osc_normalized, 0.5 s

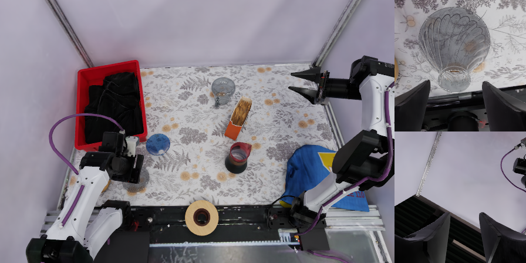R 347 -262 349, 39 87 -30, -86 22 -46, 39. L 146 293 76, 27 -6 -96, -18 -98 2, 66. Camera -110 27 892, 48 1 -88, -1 -100 -2

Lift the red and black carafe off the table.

[0.000, 0.000, 0.000, 0.000, 0.000, 0.000, 0.08, 0.121, -0.204, 0.367, -0.078, 0.049, -0.075, -0.52]
